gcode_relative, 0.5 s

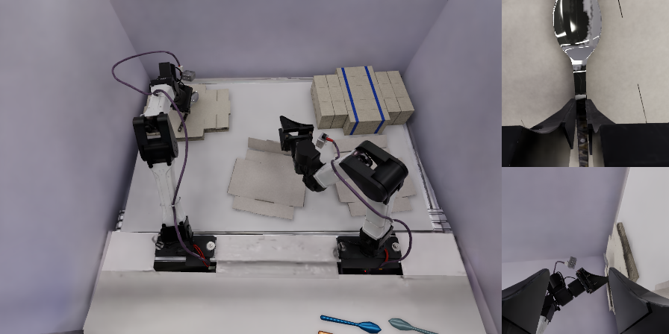R 400 -33 155, 99 12 -5, -5 0 -100, 66. L 550 356 62, 50 -13 -86, -23 -97 1, 12. Camera -195 47 964, 46 4 -88, 1 -100 -4

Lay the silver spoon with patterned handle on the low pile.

T1 G91 G1 X0.0 Y0.0 Z0.0 A0.0 B0.0 C0.0 S66.4
T2 G91 G1 X0.5 Y-0.1 Z0.4 A-0.1 B-0.2 C0.0 S0.0
